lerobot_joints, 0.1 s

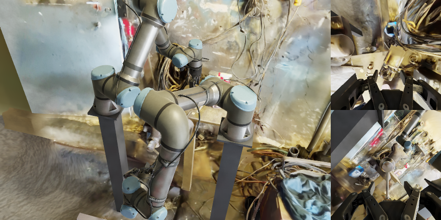R joints 61 -161 -88 -109 64 -230, -147 39 34, 100 -4 0, -3 -66 75, 88. L joints -118 -126 -116 -23 89 -110, 422 -48 101, 7 -3 -100, 99 -14 7, 70. Camera -1098 -297 1243, 73 21 -66, 28 -96 0
{"right_j1.pos": 60.9, "right_j2.pos": -161.1, "right_j3.pos": -87.8, "right_j4.pos": -109.4, "right_j5.pos": 63.9, "right_j6.pos": -229.9, "right_grip.pos": 100, "left_j1.pos": -117.9, "left_j2.pos": -126.3, "left_j3.pos": -116.4, "left_j4.pos": -23.5, "left_j5.pos": 88.9, "left_j6.pos": -110.0, "left_grip.pos": 80}

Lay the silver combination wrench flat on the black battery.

{"right_j1.pos": 60.9, "right_j2.pos": -161.1, "right_j3.pos": -87.8, "right_j4.pos": -109.4, "right_j5.pos": 63.9, "right_j6.pos": -229.9, "right_grip.pos": 100, "left_j1.pos": -120.1, "left_j2.pos": -125.1, "left_j3.pos": -116.4, "left_j4.pos": -25.3, "left_j5.pos": 89.4, "left_j6.pos": -132.5, "left_grip.pos": 59}
